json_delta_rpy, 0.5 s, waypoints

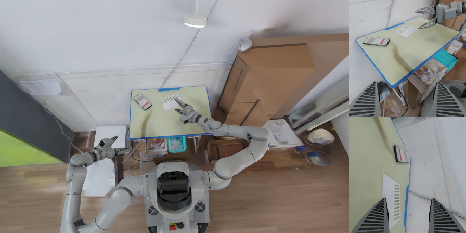R 621 -43 100, 73 60 -32, 36 6 93, 92. L 319 324 150, 55 -50 -67, -67 -74 0, 119. Camera -139 -15 1327, 47 -1 -88, -6 -100 -2

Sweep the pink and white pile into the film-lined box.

{"right": {"position": {"x": 2.4, "y": -3.7, "z": 8.4}, "rotation": {"roll": -0.5, "pitch": -0.5, "yaw": -0.2}, "grip": 0.83}, "left": {"position": {"x": -0.1, "y": -0.7, "z": -0.8}, "rotation": {"roll": -0.3, "pitch": 0.0, "yaw": 0.4}}}
